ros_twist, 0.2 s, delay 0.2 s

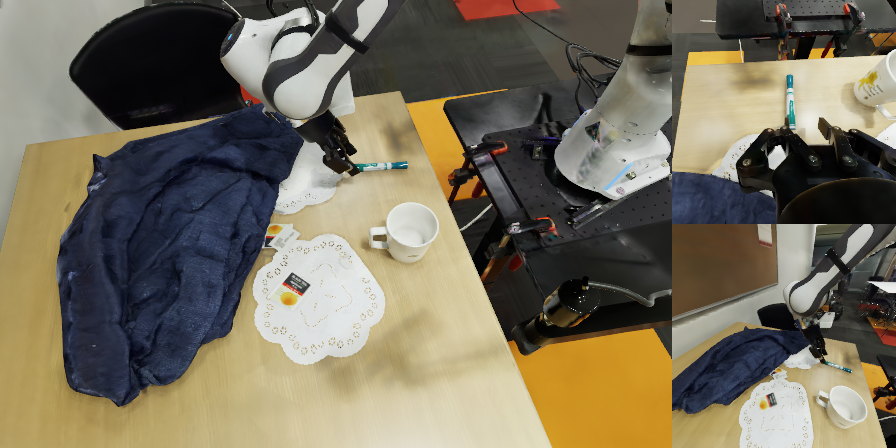R 470 -131 54, -55 16 -82, 17 98 7, 55. Camera 643 422 731, -13 -51 -85, -97 24 0

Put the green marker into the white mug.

twist: {linear: {x: 0.003, y: -0.010, z: -0.012}, angular: {x: 0.00, y: 0.03, z: -0.01}}
gripper: {position: 0.054}
